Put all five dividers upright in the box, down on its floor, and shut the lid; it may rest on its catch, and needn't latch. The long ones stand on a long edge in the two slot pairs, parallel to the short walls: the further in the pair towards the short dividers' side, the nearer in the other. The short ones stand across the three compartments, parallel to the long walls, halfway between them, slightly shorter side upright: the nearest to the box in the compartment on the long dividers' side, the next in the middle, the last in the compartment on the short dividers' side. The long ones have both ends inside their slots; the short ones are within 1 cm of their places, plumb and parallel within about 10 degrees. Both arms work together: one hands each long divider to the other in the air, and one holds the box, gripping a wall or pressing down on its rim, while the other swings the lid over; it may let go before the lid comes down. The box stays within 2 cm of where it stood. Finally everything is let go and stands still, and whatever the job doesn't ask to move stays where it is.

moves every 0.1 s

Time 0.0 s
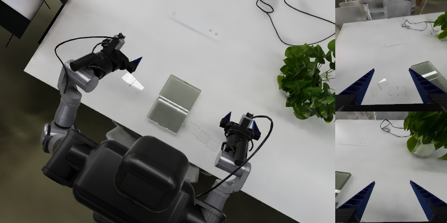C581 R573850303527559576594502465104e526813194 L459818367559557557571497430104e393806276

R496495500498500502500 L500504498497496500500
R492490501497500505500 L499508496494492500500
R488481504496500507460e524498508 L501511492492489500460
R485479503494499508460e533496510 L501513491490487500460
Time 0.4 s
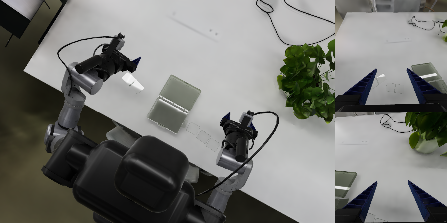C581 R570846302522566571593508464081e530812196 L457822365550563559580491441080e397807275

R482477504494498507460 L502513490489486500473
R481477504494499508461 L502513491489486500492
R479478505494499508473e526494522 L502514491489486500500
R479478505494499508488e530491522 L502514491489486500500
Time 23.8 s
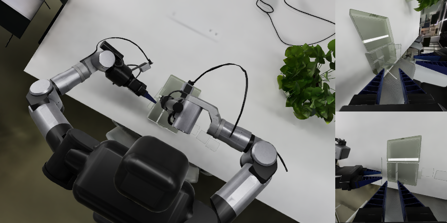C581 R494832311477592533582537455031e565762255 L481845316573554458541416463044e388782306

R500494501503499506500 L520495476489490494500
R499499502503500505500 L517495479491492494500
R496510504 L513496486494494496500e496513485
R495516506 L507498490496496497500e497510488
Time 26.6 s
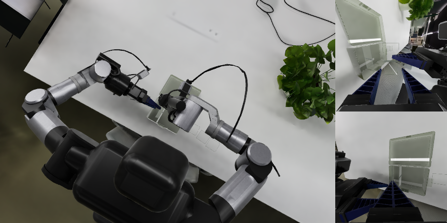C581 R491842316473590535580541456001e563769254 L483840309581543460537410479062e383784300

R505502495496500495499 L470488517502504502500
R506502495496500494499 L475490518503504502500
R511504492494500491499 L479493518505508504500
R514506488491499487499 L480495519506512505500
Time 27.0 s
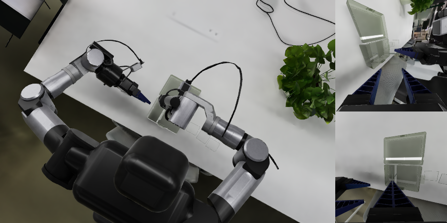C581 R494843313482594528584529454001e559767258 L472837315574548454538412471062e383779304

R516506488490500486499 L483496521507514506500
R515506488490500486499 L485498519506514506500
R515512489490500487499 L487498518506513506500
R512516491492500488499 L488499516505511505500
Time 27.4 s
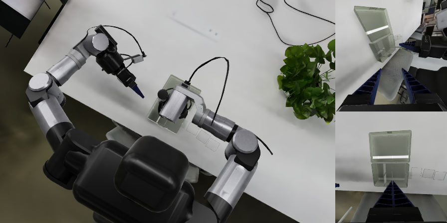C581 R499847308500599514587507452001e552764264 L466836322559558445538419455062e391775312

R511515493494500491499 L491498512504508503500
R506511497497500496499 L492499511504507503500
R504508499 L492500510504508504500
R501507499 L493499509503507503500
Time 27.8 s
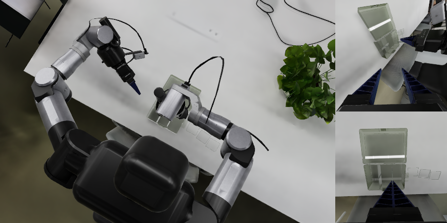C581 R501850307505599510588500452001e549765265 L463835326550564441536423447062e397773316

R500506499 L494499507502505502500
R501504499 L496500505501503502500
R501505499 L497499505501503502500
R501506499 L496499505502504502500
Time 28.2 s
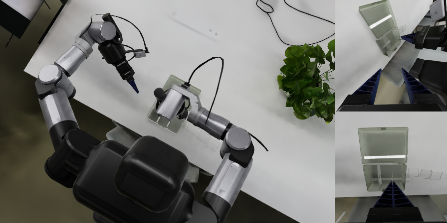C581 R501852307505599510588500452001e548766265 L461835328544567440535426443062e400772318

R501506499 L496499506502504501500
R501506499 L498500503e503490505
R501506499 L499501502e499490504
R501504499 L497502502
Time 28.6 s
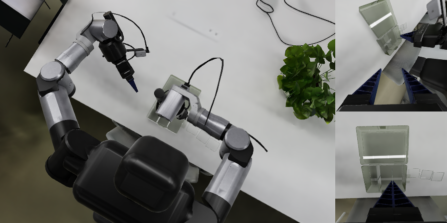C581 R501854307505599510588500452001e548767265 L460835328542567439533426441062e402769320

hold
hold
hold
R500502499
R500503499
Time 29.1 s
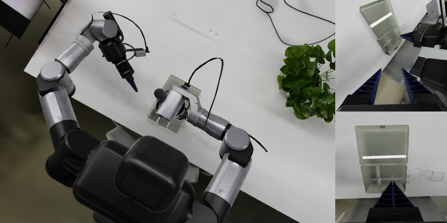C581 R501854307506599510588500452001e548767265 L460835329542568439534426441062e402769320

R500504499
R500504500
R500504500
R500503500
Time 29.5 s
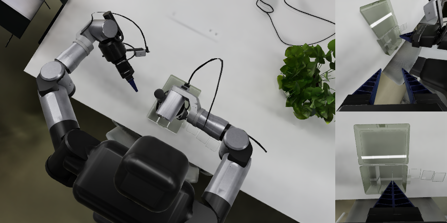C581 R501856307506599510588500452002e547768265 L460835329542568440534426441062e402769320

R501503500
R501502500
R501502500
R501502501
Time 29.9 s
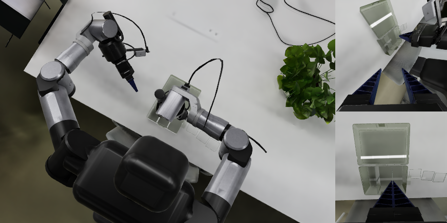C581 R501857307506599510588500452002e547768265 L460835329542568440534426441062e402769320

R500503501
R500503500
R500504499501500500499
R500504499503500499499
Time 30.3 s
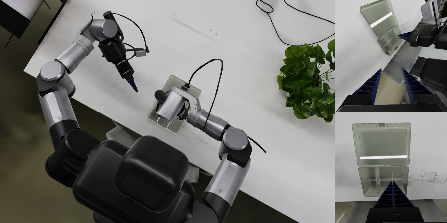C581 R501858307506599511588500452002e547769265 L460835329542568440534426441062e402769320

R499505498503500498499
R499505498503500498499
R499505499
R500505499
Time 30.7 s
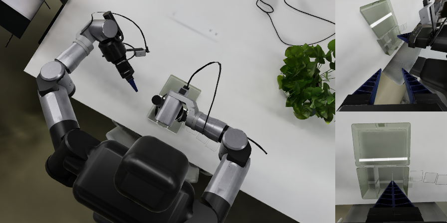C581 R501860307508599515587500451002e547770264 L460835329542568440534426441062e402769320

R500504500
R500503500
R500503500
R501504500
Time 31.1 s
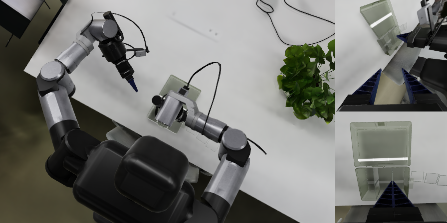C581 R501861307508599515587500451002e547771264 L460835329542568440534426441062e402769320

R500505500
R500506500
R500506500
R501506500
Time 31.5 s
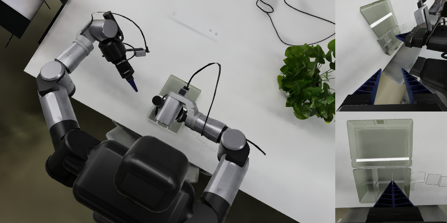C581 R501863307508599515587500451002e546772264 L460835329542568440534426441062e402769320

R500507500
R500506500
R500506499
R501506500
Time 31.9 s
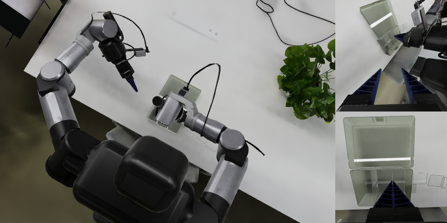C581 R501866307508599515587500451002e546773264 L460835329542568440534426441062e402769320

R500505499
R500503500
R500502500
hold
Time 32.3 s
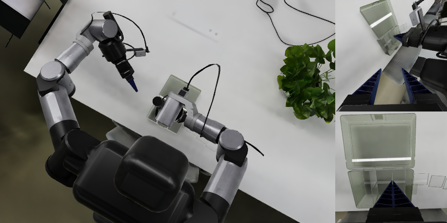C581 R501867307508599515587500451002e545773263 L460835329542568440534426441062e402769320

hold
hold
R500500500500500500519
R500500500500500500519
R500487500500500500514
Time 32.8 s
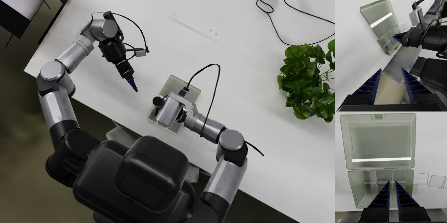C581 R501866306508599514587500451019e546773263 L460835329542568440534426441062e402769320

R500473500
R502461500500504501500
R504457498500509501500
R508469496500514501500
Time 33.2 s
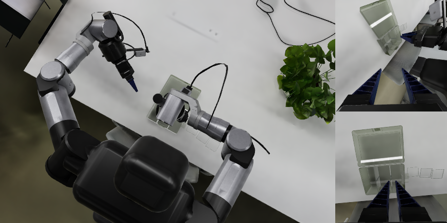C581 R502853305508599513582501443019e550767264 L460835329542568440534426441062e402769320

R509483495500516502500
R510493492500518502540
R510496492500518502540e511508490
R510499492499518502529e511510489
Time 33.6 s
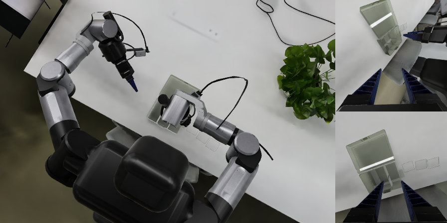C581 R506849303509599511565502424056e555768261 L460835329542568440534426441062e402769320

R510500492499519503509
R510500492499518503500
R511501492499518502500
R510501492499518502500
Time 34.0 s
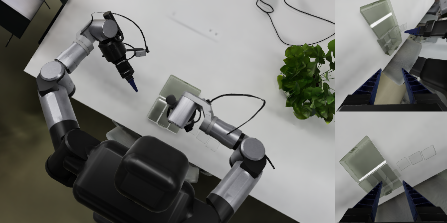C581 R510850300508599507542503409061e559770257 L460835329542568440534426441062e402769320

R510501493500518502500
R510501493500518502500
R510502492499518502500
R509503493499518502500
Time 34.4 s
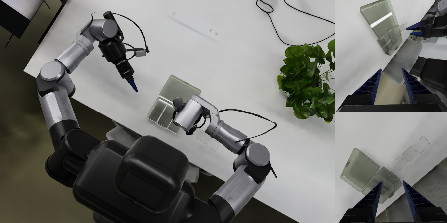C581 R514851297506600505516504401061e563772253 L460835329542568440534426441062e402769320

R509503494499518502500
R508503494499518502500
R508504494500519502500
R507506495500518502500
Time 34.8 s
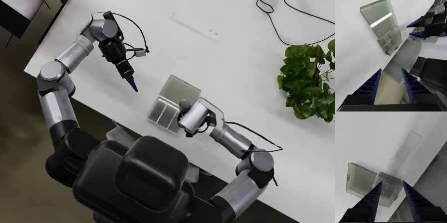C581 R517853294504600502489503401061e565775249 L460835329542568440534426441062e402769320

R505507496499518502500
R503508498499518503500
R503511499499519502500
R502515499500515501500
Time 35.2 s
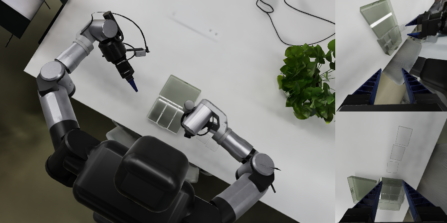C581 R519857294502600501463501407061e566778245 L460835329542568440534426441062e402769320

R500516500500509501500e496514492
R500514499499506501500e495513494
R500511499499505501500
R500508500500504501500
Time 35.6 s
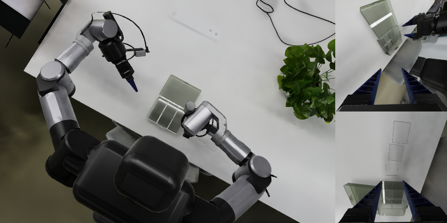C581 R519862293501600500456500410061e564782243 L460835329542568440534426441062e402769320

R500507501500503501500
R500506500
R500507500
R500507500500501500500
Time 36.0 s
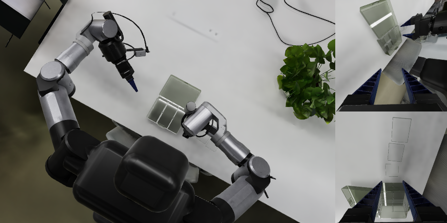C581 R518865293500600500454500411061e564783242 L460835329542568440534426441062e402769320

R501506500
R500503500
hold
hold
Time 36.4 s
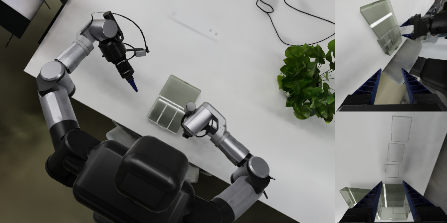C581 R518866293500600500453500412061e563784242 L460835329542568440534426441062e402769320

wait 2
R501505500
R501509500
R500512499
R500512499
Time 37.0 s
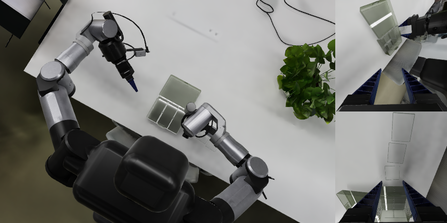C581 R519870294500600500453500412061e563785242 L460835329542568440534426441062e402769320

R500511499
R500510499 Le498493502
R500507500 Le498492502
R501506500 L498501500
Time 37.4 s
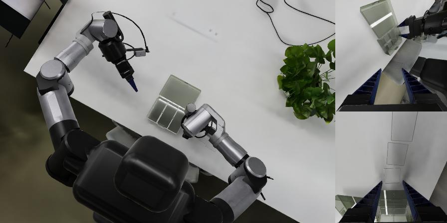C581 R519873293500600500453500412061e562786242 L460835329542568440534427441062e402767321

R500504500500499500493 L500500500500500500471
R500503499500499500493 L500500499500500500471
R500502500500500500480 L500500499500500500482
R500501500500500500483
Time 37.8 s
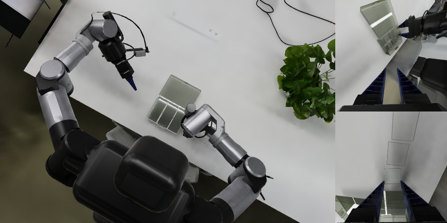C581 R519874293500600500454500411046e561787242 L460835329542568440534427441033e401767321

R500500499500500500491
R501500499500500500495
R501500499500500500495
R500500499500500500495
R500486500500500500505 L506499499
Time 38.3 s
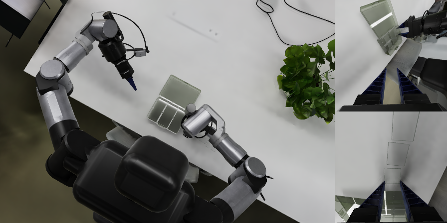C581 R519873293500600500454500411044e562786241 L460835329542568440534427441033e402767321

R500472500 L512498497501501501500
R499462504502498500500 L517498495501503501500
R497461504504497500500 L517499495501503501500
R497464504504497500500e506494499 L516499496501502501500
